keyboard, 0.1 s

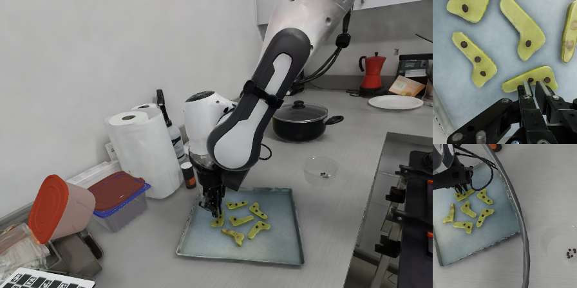R -59 459 474, -1 100 -1, -44 -1 -90, 13. Camera 488, -6 45 89, 99 13 0

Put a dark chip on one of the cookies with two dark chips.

> d6 r14 w3 x1
